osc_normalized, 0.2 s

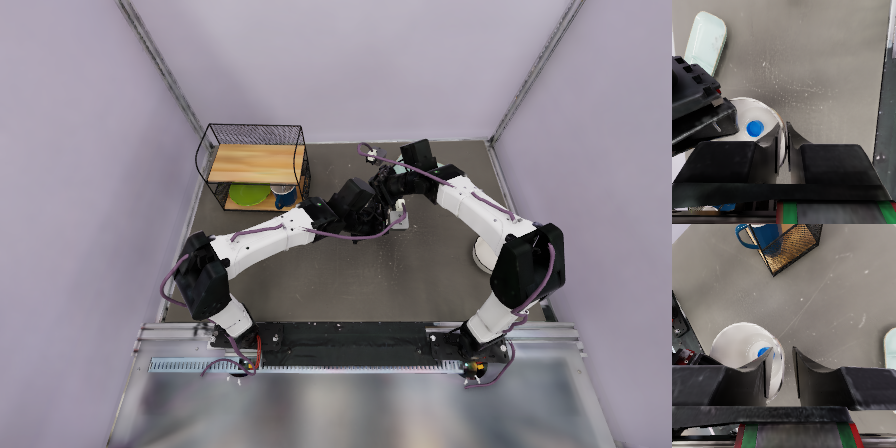R 361 -40 166, 26 72 -64, 85 -49 -19, 32. L 262 -45 160, 21 -68 -70, -97 -7 -22, 9. Camera -104 20 854, 49 6 -87, 5 -100 -3

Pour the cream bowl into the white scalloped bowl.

[0.004, 0.010, 0.001, 0.000, 0.000, 0.000, 1.00, 0.000, -0.001, 0.001, -0.001, -0.001, 0.001, 1.00]
